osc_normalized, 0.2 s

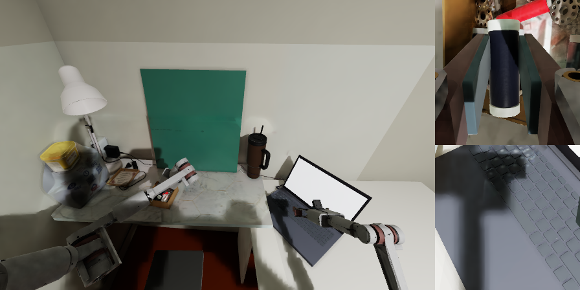R 581 -387 107, 73 2 -68, 1 -100 -2, 78. L 717 259 80, 33 44 -84, -14 -85 -50, 17. Base. Camera 110 -2 774, 82 -2 -57, -2 -100 0

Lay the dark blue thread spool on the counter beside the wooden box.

[0.000, 0.000, 0.000, 0.000, 0.000, 0.000, -0.99, 0.003, -0.003, 0.048, 0.000, 0.000, 0.000, 0.65, 0.000, 0.000, 0.000]
